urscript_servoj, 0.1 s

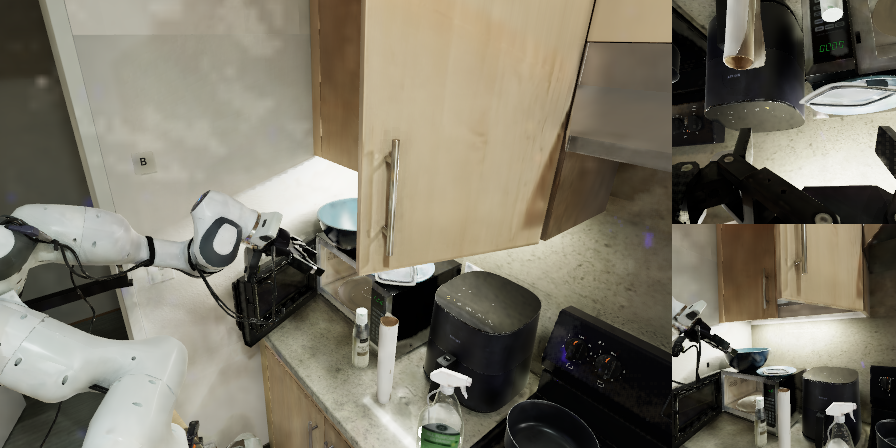R joints -43 -54 65 -152 16 159 45, 505 100 433, 68 -41 -60, 51 86 0, 88. Camera -134 -590 986, 65 64 -42, 70 -71 0
servoj([-0.7423, -0.9478, 1.1393, -2.6576, 0.2755, 2.7828, 0.7935])
rq_move(0)

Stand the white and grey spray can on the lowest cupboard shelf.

servoj([-0.7535, -0.9540, 1.1538, -2.6534, 0.2724, 2.7842, 0.8027])
